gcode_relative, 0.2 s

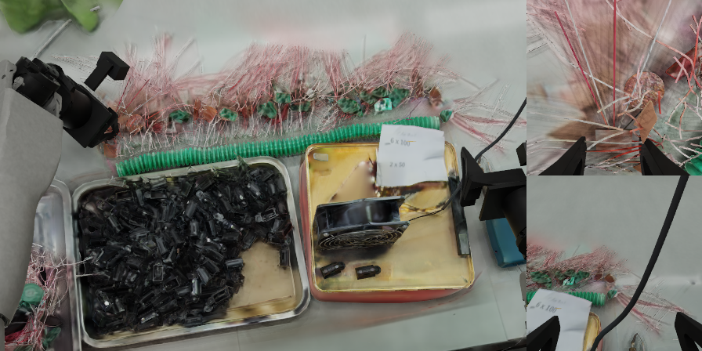R 441 -265 171, 92 -3 -38, -3 -100 1, 89. L 644 294 25, 10 -28 -95, -79 -60 9, 41. Camera 169 112 1022, 33 -6 -94, -17 -98 0

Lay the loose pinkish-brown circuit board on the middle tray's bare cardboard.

T1 G91 G1 X0.0 Y0.0 Z0.0 A0.0 B0.0 C0.0 S89.3
T2 G91 G1 X-0.1 Y0.1 Z-5.2 A0.0 B0.0 C0.0 S42.2
